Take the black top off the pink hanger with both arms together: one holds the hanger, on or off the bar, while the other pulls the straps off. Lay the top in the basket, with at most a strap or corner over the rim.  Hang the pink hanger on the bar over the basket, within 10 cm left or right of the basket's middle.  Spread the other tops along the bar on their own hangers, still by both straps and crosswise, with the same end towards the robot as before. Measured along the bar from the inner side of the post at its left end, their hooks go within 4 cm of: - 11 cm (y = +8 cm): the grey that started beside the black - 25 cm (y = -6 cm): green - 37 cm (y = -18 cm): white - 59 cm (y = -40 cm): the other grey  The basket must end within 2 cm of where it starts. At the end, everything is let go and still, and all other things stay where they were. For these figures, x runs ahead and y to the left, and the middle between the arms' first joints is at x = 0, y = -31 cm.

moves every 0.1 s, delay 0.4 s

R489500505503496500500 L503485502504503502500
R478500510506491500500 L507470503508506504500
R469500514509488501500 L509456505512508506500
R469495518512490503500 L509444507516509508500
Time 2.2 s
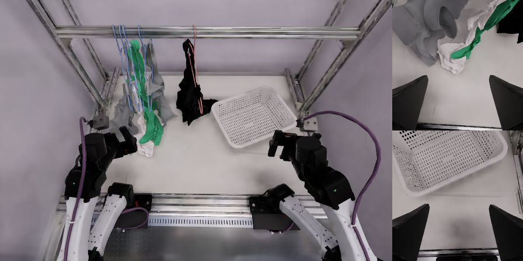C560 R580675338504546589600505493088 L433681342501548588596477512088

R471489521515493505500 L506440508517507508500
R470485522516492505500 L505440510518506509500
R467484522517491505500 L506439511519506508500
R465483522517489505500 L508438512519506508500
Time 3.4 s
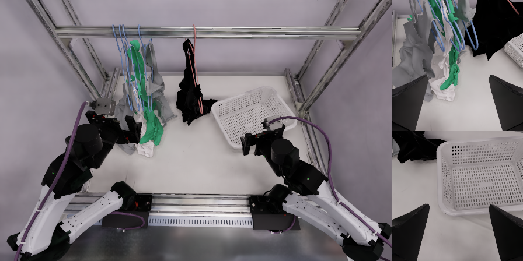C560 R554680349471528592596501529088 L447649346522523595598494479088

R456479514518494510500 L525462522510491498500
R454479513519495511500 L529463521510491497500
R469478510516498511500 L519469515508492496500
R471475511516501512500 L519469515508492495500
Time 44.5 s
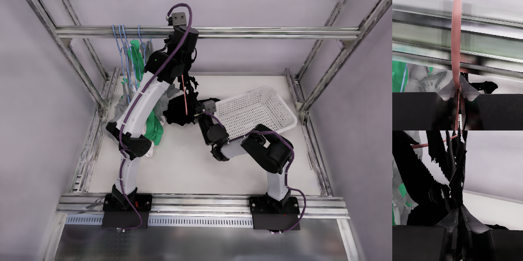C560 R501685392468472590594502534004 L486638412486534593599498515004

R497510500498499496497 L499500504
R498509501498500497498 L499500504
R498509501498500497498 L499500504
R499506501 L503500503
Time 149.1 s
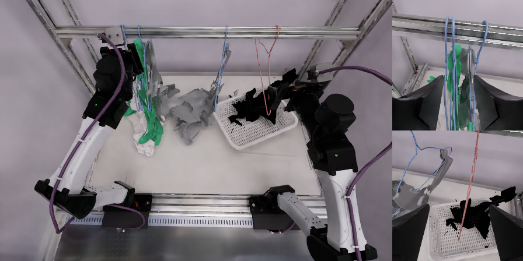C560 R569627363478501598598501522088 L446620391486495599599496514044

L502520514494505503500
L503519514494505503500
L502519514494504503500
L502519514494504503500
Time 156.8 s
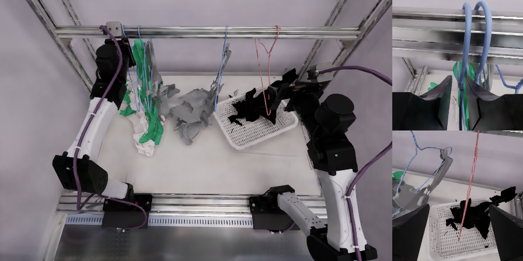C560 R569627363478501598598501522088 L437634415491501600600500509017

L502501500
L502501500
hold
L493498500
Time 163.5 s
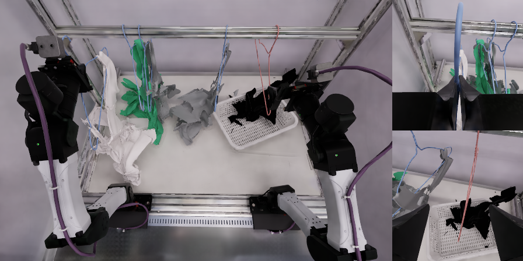C560 R569627363478501598598501522088 L423606362490497599599500510004

L515480479497507500497
L519490488494510500497
L530505500491517500497
L537515506489521501497
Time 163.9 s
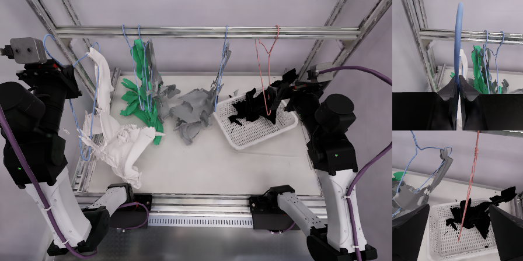C560 R569627363478501598598501522088 L424593349490489599600500510004

L541520508489524501497
L542520505490524502497
L540517501492523503497
L542512497495524502497
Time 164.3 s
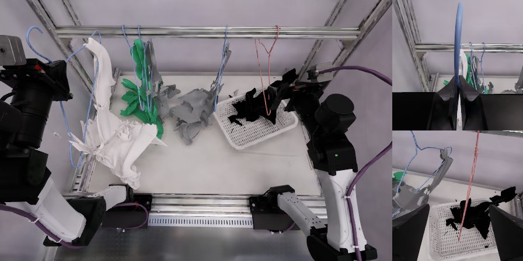C560 R569627363478501598598501522088 L431583340502484599600500497004

L542508493497524502497
L541507491497524502497
L539510496497519502497
L536513503497514503497
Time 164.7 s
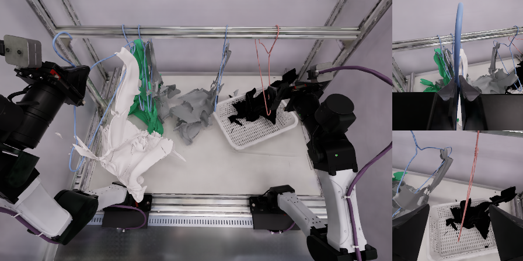C560 R569627363478501597598501522088 L443586339529490595596500470004

L534519519495505504497
L527520535496494504497
L521516539498490503497
L524516540498490503497
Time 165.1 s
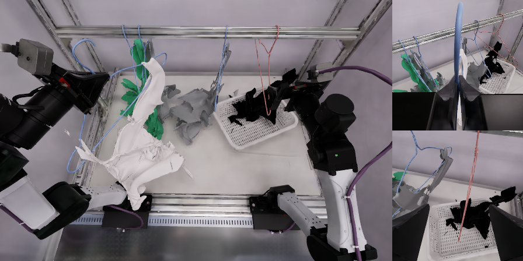C560 R569627363478501597598501522088 L456587334556491582583499444004

L525514538499491502497
L525512535499492501497
L528516539498492502497
L530520541497491502497
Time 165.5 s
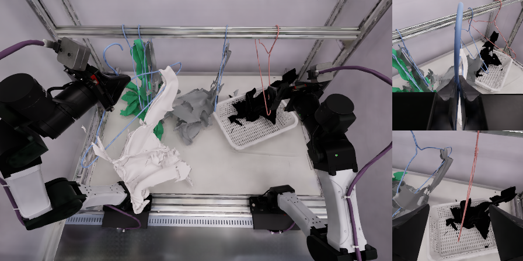C560 R569627363478501597598501522088 L463595341556500583583499444004

L527520538497492502497
L524522540496490502497
L521522542496489501497
L515519536497489501497
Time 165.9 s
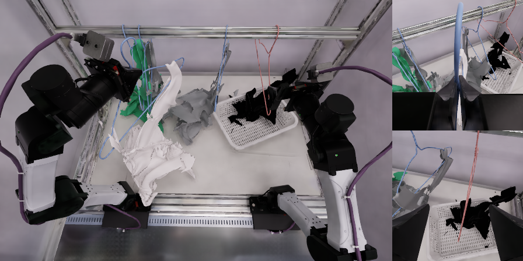C560 R569627363478501597598501522088 L469598350549502587587500451004

L513520539497487501497
L510521543497485501497
L508519540498486500497
L508523543497486501497
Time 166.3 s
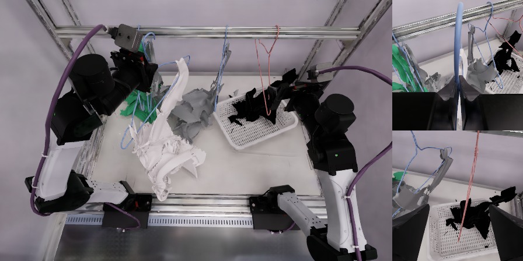C560 R569627363478501597598501522088 L476604361542507590591501457004

L508524543497486501497
L506519537498488500497
L506520537499489500497
L504519534500491500497
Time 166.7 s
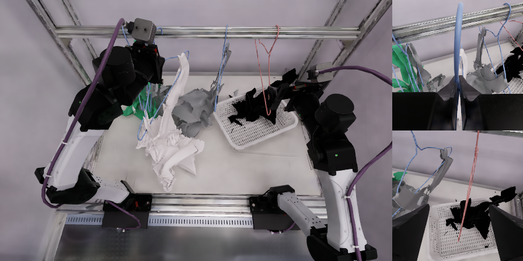C560 R569627363478501597598501522088 L479608371532509594595501468004

L503517532500492499497
L503516525500494500497
L504516522499495500497
L504516519499496500497
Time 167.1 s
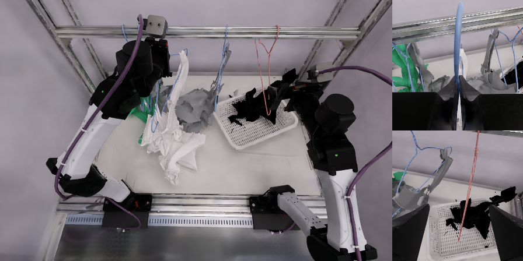C560 R569627363478501597598501522088 L481613382522512597597501478004

L503515519499496500497
L503516519499496501497
L504517518498496501497
L504517516498497501497
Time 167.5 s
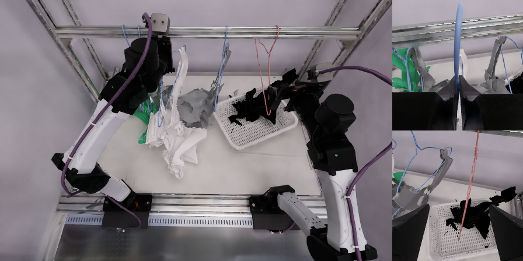C560 R569627363478501597598501522088 L482615388518511598598501482004

L503517516498497501497
L502516515499497501497
L502514513499497501497
L503514510498498501497
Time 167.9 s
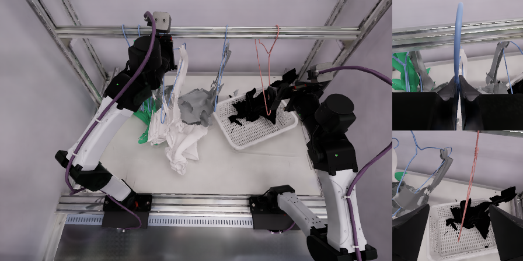C560 R569627363478501597598501522088 L482617392515510598599500484004

L503513508498498501497
L502512507
L501511506
L501511506
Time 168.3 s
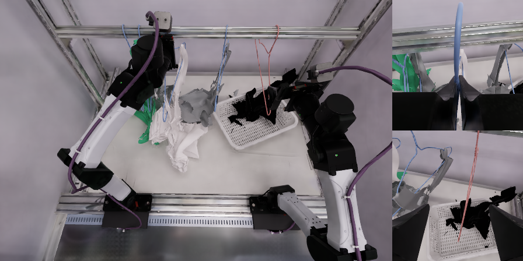C560 R569627363478501597598501522088 L482618394514510599599500486004

L501511505
L501509504
L500506502
hold
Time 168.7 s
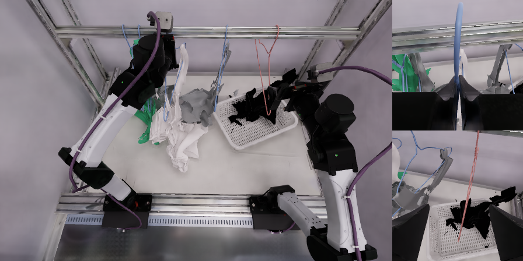C560 R569627363478501597598501522088 L482619395514510599599500486004

hold
hold
L499498499
hold
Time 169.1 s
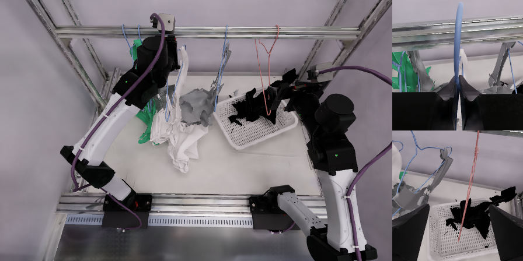C560 R569627363478501597598501522088 L483621396512512599599501488004

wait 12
L501502510498500501497
L502505522496500501497
L504508532493500501497
L509514537491501502497
L512522532490503502497
L513525526490504502497
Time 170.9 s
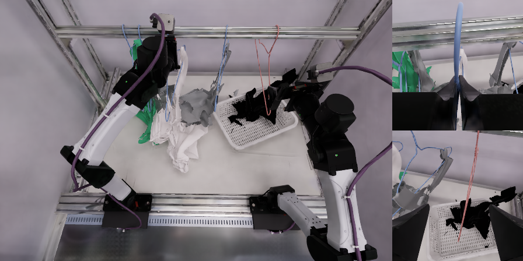C560 R569627363478501597598501522088 L482621397511512599599501489004

L510526517493504502497
L508523512497503501497
L508523508502503500497
L508523507506502499497
